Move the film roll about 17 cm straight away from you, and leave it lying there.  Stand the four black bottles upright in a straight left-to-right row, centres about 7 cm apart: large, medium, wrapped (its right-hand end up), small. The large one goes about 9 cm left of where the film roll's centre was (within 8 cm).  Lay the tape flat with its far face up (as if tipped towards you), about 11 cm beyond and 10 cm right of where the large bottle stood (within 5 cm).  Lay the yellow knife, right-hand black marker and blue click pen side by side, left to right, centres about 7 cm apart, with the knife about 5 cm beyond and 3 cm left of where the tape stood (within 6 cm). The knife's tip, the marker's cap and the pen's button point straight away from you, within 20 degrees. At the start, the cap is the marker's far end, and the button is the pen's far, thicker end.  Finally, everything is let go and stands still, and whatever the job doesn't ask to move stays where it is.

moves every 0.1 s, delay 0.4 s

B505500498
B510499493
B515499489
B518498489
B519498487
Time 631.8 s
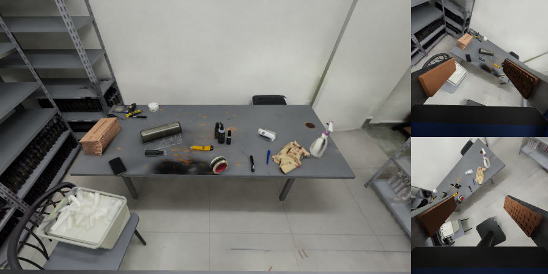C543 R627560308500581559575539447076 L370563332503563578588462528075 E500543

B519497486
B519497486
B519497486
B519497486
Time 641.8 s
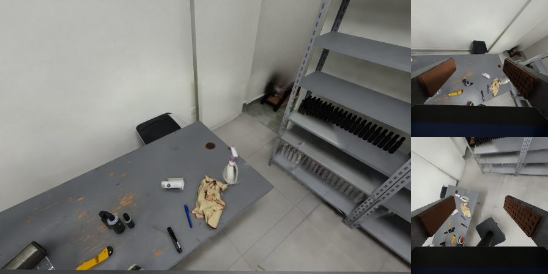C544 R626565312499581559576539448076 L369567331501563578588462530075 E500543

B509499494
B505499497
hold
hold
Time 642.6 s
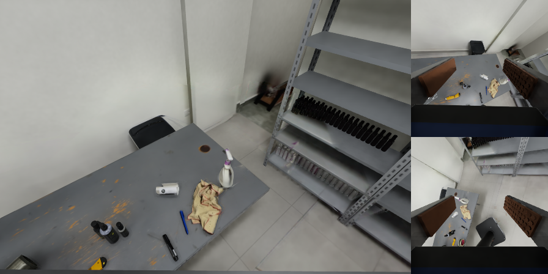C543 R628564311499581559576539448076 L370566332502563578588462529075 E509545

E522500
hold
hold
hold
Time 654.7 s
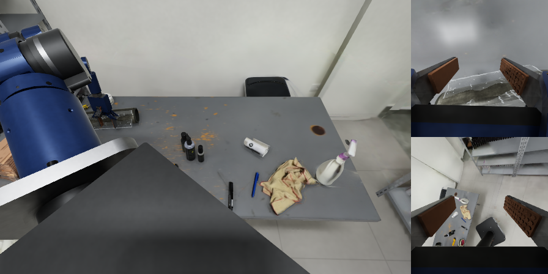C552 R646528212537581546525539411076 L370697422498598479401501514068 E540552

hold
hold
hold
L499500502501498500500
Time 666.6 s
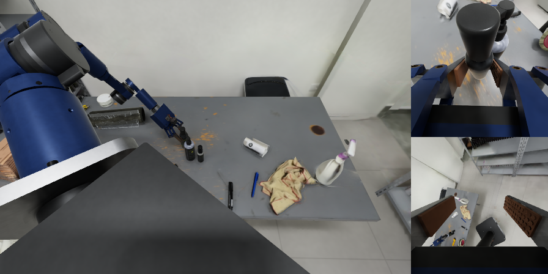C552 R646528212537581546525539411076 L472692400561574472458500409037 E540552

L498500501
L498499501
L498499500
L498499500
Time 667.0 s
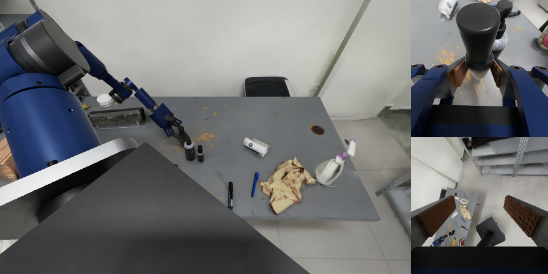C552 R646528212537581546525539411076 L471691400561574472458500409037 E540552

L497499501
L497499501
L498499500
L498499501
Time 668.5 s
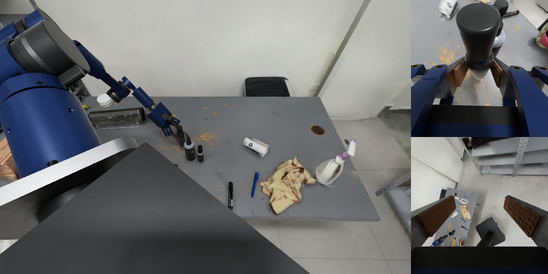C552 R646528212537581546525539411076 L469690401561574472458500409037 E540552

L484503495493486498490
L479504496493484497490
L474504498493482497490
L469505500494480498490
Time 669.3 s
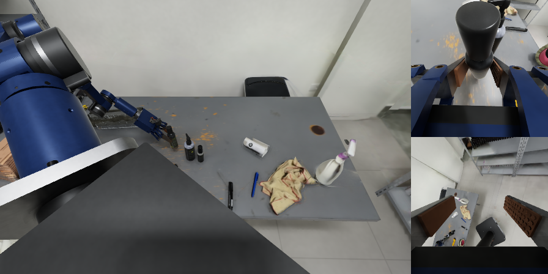C552 R646528212537581546525539411076 L455692400575565489497487401037 E540552

L435506507498476503490
L430505506500476504490
L427503503501477506490
L425500500501478507490
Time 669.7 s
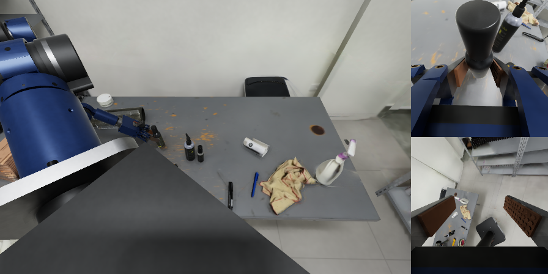C552 R646528212537581546525539411076 L434694404575565513532482407037 E540552

L425497499502480507490
L429495496502482507490
L435494494502484507490
L442493493502487507490
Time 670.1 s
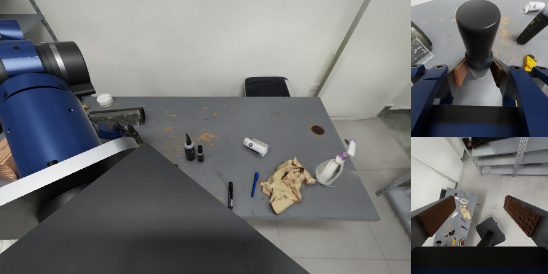C552 R646528212537581546525539411076 L403695406560570538564486424037 E540552

L453493493501490506490
L467494494501492504490
L481496497501496502490
L493499498
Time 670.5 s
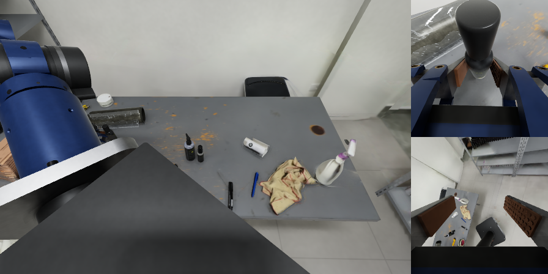C552 R646528212537581546525539411076 L374692406541573554581497442037 E540552

hold
hold
hold
hold
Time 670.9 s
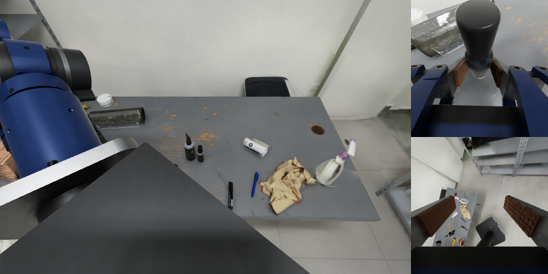C552 R646528212537581546525539411076 L365691404535574557585500448037 E540552

L500506500
L500512501
L500513500
L501513500
L501514500
L500513500
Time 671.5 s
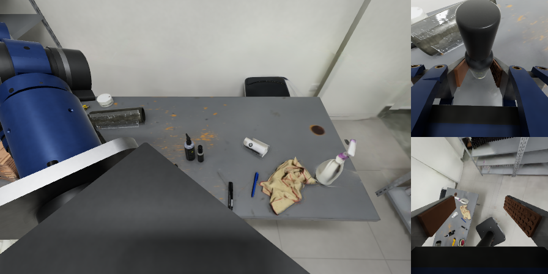C552 R646528212537581546525539411076 L364693403534575557585501448037 E540552

L500509500
L501506500
L500504500
L500503499
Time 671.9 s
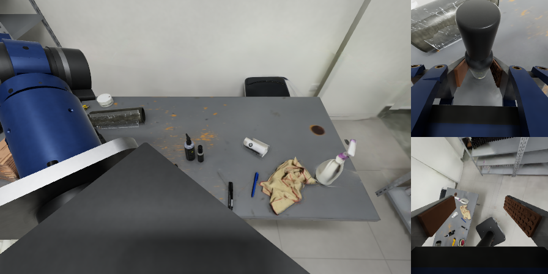C552 R646528212537581546525539411076 L364699404534574557585501448037 E540552

L500502499500499500517
L501501500500499500517
L501500500500500500515
L500500500500500500505
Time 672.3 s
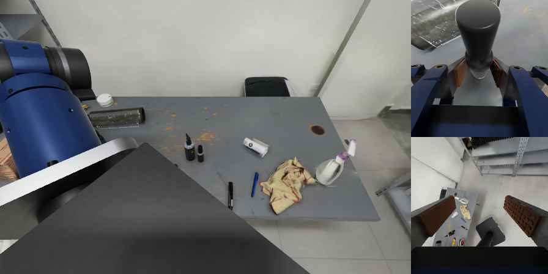C552 R646528212537581546525539411076 L364701404534574557585501448037 E540552

hold
hold
hold
L498496496500500500524
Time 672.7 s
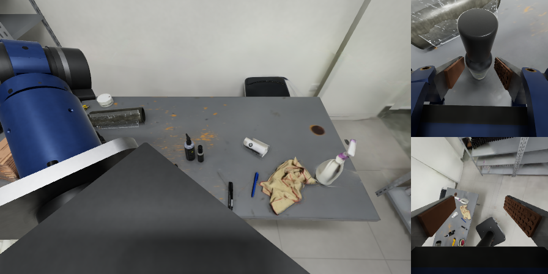C552 R646528212537581546525539411076 L364701404534574558586501449052 E540552

L496492492500500500524
L495491490500500500516
L495491490
L495491490
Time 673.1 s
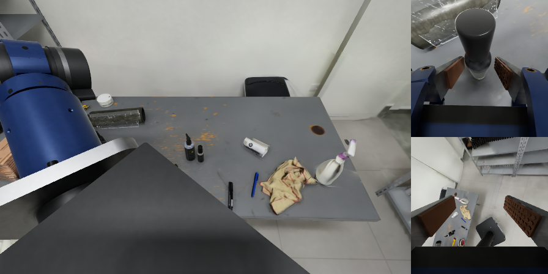C552 R646528212537581546525539411076 L365701403534574558586500449059 E540552

L495491490
L496493492
L496493492
L495492491
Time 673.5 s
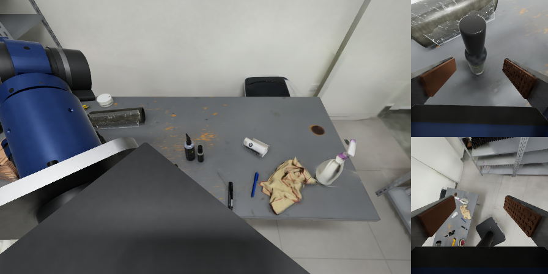C552 R646528212537581546525539411076 L363697399534574558586500449075 E540552

L495491490
L495491490
L495491491
L495492491
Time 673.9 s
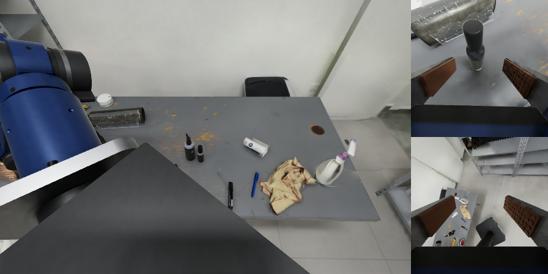C552 R646528212537581546525539411076 L361694395534574558586500449075 E540552

L496494492
L496493491
L495491491
L495491490
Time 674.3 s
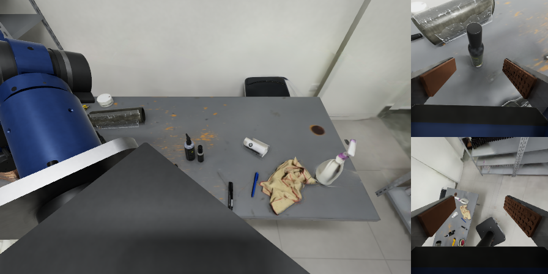C552 R646528212537581546525539411076 L359690391534574558586500449075 E540552

L495491490
L495491490
L496493492
L497497496
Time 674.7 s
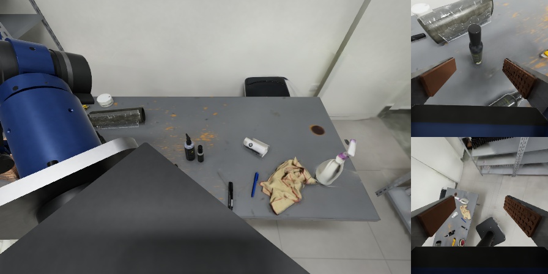C552 R646528212537581546525539411076 L357686387534574558586500449075 E540552

hold
hold
hold
L513505502500502499500
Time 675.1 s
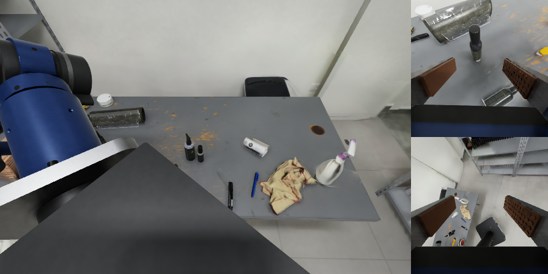C552 R646528212537581546525539411076 L356684384534574558586500449075 E540552

L546518506499509496500
L588530510500517493500
L622532512502523490500
L645524512504528488500
L654511508507531488500
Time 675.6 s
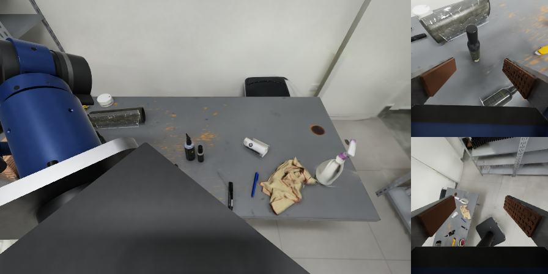C552 R646528212537581546525539411076 L364687385539574555583498444075 E540552

L648497504509531488500
L629486501511528489500
L599483499511522492500
L558487498507513495500
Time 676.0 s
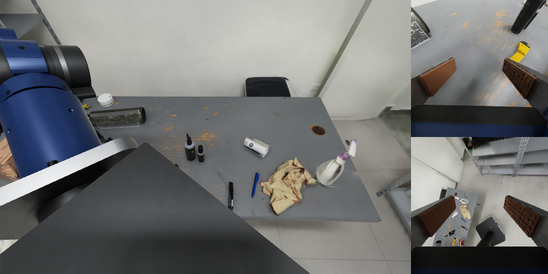C552 R646528212537581546525539411076 L423698388569563535551492414075 E540552

L522494500502504498500
L504499500
hold
hold
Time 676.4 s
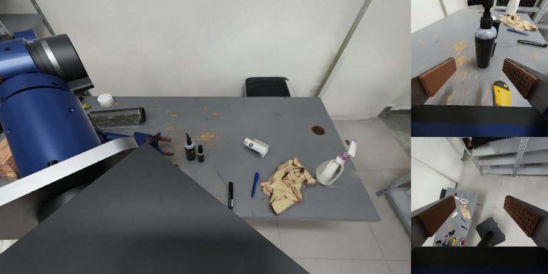C552 R645528212537581546525539411076 L466693388585550517519501402075 E540552

hold
L506501501
L511503502
L513503503
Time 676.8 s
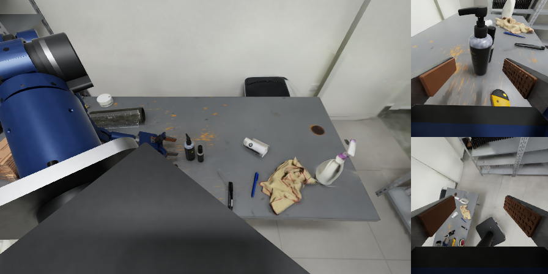C552 R646528212537581546525539411076 L467693387585550517519500402075 E540552

L514503502
L513502502
L513502502
L513503502
L514503502
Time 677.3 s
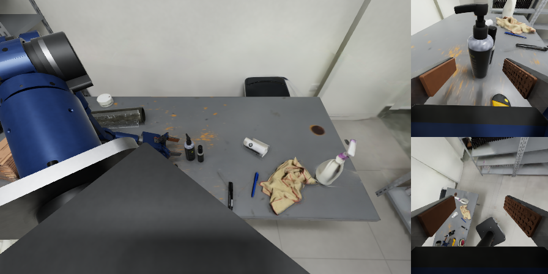C552 R646528212537581546525539411076 L472694388585550517519500402075 E540552

L514503502
L512502502
L507501501
L505501501
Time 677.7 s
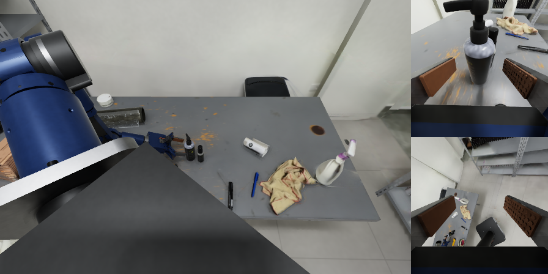C552 R646528212537581546525539411076 L477696388585550517519500402075 E540552

L505501501
L504500501500500500460
L501500500500500500460
L500500500500500500460
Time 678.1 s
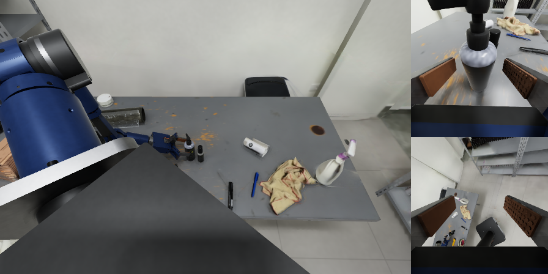C552 R646528212537581546525539411076 L481697389585550517519500402075 E540552

L500500500500500500460
L500500500500500500460
L500500500500500500460
L500493500
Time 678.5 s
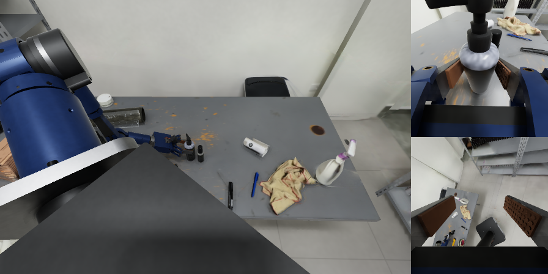C552 R646528212537581546525539411076 L482697389585550517519500402049 E540552

L500488500
L500486501
L500486501
L500486501
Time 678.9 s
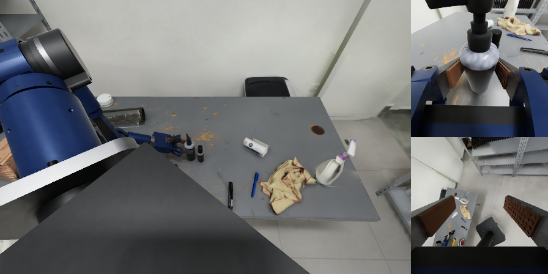C552 R646528212537581546525539411076 L482696389585551517519500402048 E540552

L500485501
L499487501
L499494501
hold
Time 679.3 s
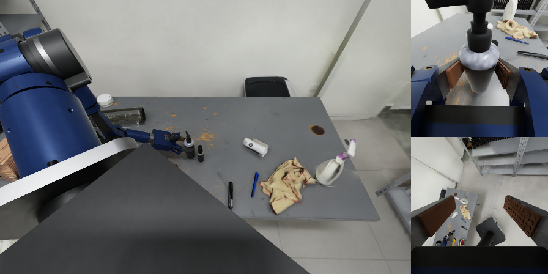C552 R646528212537581546525539411076 L482690389585551517519500402048 E540552

hold
hold
L492501502499497500490
L470506506495489499490
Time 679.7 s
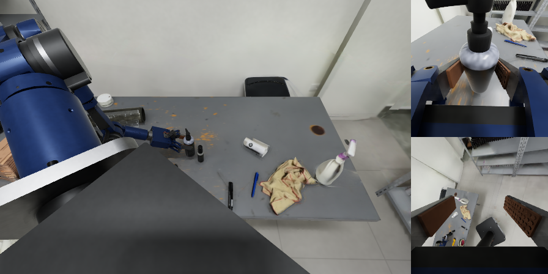C552 R646528212537581546525539411076 L482687389585551517519500402048 E540552

L438512510490478499490
L406515513488469500490
L377512512489463501490
L353503507493459502490
L338489500498459504490
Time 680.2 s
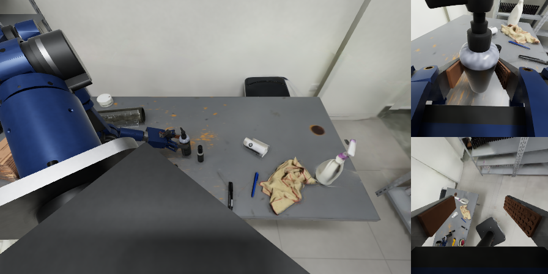C552 R646528212537581546525539411076 L469689393582551528537492407048 E540552

L335473490502462507490
L346458482506467508490
L370450478507473508490
L404454479506481508490
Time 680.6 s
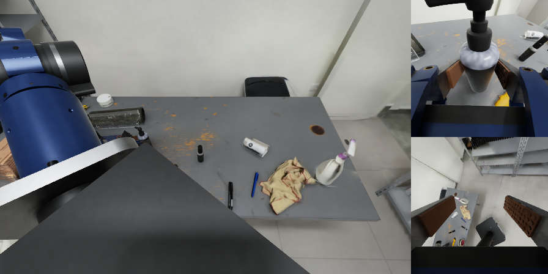C552 R646528212537581546525539411076 L408688398552555565583485447048 E540552

L446470486505490505490
L480489493502497502490
L496499498
hold
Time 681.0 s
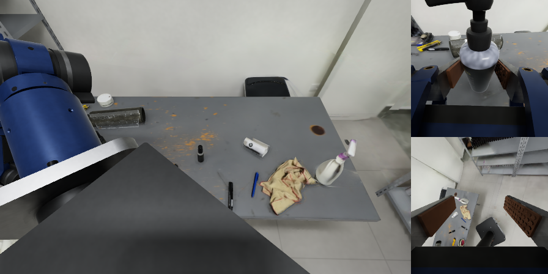C552 R646528212537581546525539411076 L351668390513551585599499485048 E540552

hold
hold
L499505503
L498521512
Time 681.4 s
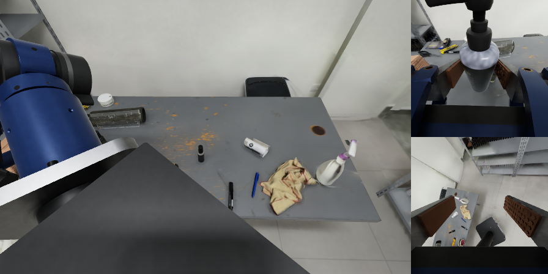C552 R646528212537581546525539411076 L347666389511550586599501487048 E540552

L498538523
L500546531
L503545533
L505537529
L505523519
L503508508
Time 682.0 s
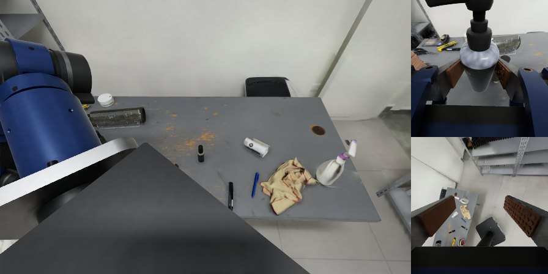C552 R646528212537581546525539411076 L345680398510550586599501487048 E540552

L501501502
hold
hold
hold
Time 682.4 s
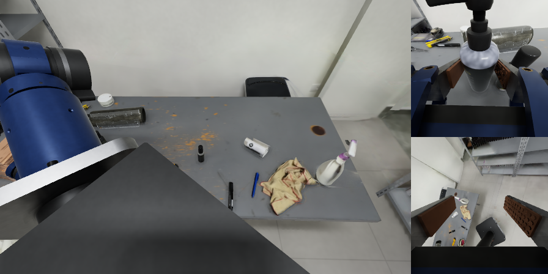C552 R646528212537581546525539411076 L347691407511550586599501487048 E540552

L500506499
L500512498499499500490
L500509498
L501505500
L501505500
L500504500
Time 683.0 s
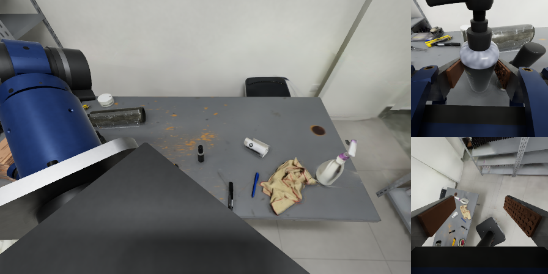C552 R646528212537581546525539411076 L346693406510551586599501488048 E540552

L500503500
L501501500500500500517
L500500500500500500517
L500500500500500500515
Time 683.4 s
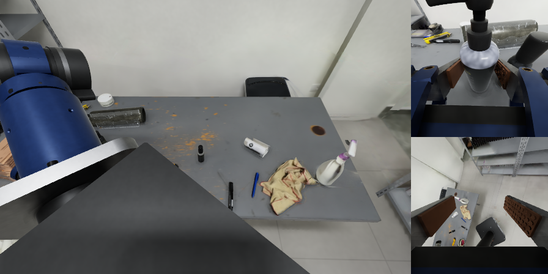C552 R646528212537581546525539411076 L346695406510551586599501488048 E540552

L500500500500500500506
hold
hold
hold
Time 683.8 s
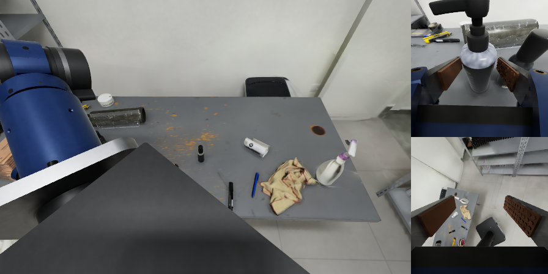C552 R646528212537581546525539411076 L346696406510551586599501488063 E540552

L500496495
L499492491
L498491489
L498490490
L498491490
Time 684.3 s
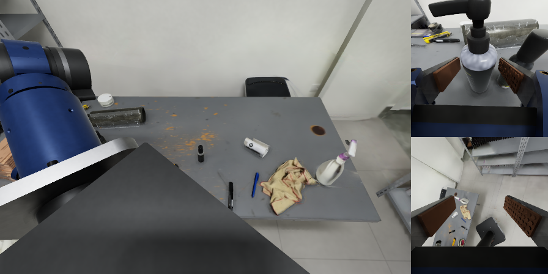C552 R646528212537581546525539411076 L347695406510550586599500488064 E540552

L498491490
L499493493
L499493493500500500507
L498491491500500500507
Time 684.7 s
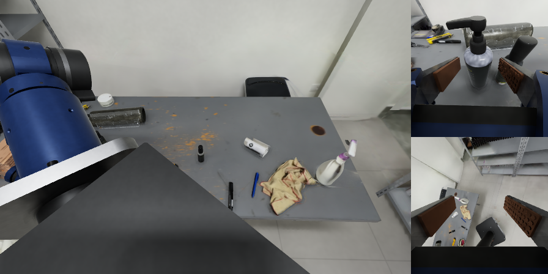C552 R646528212537581546525539411076 L346691401510550586599500488064 E540552

L498491491500500500505
L499496495
hold
hold
